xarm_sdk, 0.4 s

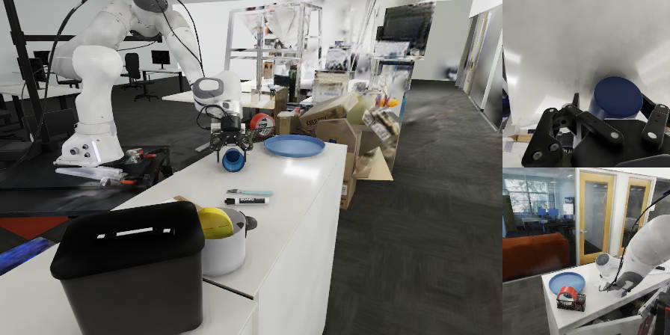R 476 -107 17, 1 -62 -79, 100 4 -2, 84. Camera 496 -1098 409, 5 92 -38, 100 -5 0
arm.set_servo_cartesian([476.3, -107.2, 17.3, -178.5, 38.1, 93.1])
arm.set_gripper_position(850)

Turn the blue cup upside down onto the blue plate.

arm.set_servo_cartesian([482.7, -110.1, 21.0, -179.4, 46.8, 93.1])
